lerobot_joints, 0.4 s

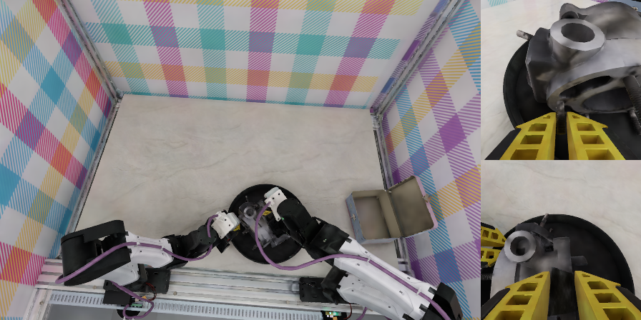R joints 51 54 36 -28 10 5, 204 -101 150, 57 43 -70, 65 -76 6, 21. L joints -66 84 15 41 -16 -8, 180 8 68, 59 -67 -46, -75 -66 0, 8. Camera -90 -10 1000, 48 1 -88, 5 -100 1
{"right_j1.pos": 51.2, "right_j2.pos": 53.6, "right_j3.pos": 36.2, "right_j4.pos": -27.7, "right_j5.pos": 9.9, "right_j6.pos": 5.0, "right_grip.pos": 23, "left_j1.pos": -66.3, "left_j2.pos": 84.0, "left_j3.pos": 14.8, "left_j4.pos": 41.3, "left_j5.pos": -15.8, "left_j6.pos": -8.1, "left_grip.pos": 8}

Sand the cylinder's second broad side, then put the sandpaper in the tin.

{"right_j1.pos": 58.4, "right_j2.pos": 55.8, "right_j3.pos": 35.5, "right_j4.pos": -28.2, "right_j5.pos": 14.1, "right_j6.pos": 15.4, "right_grip.pos": 17, "left_j1.pos": -66.3, "left_j2.pos": 84.0, "left_j3.pos": 14.8, "left_j4.pos": 41.3, "left_j5.pos": -15.8, "left_j6.pos": -8.1, "left_grip.pos": 3}
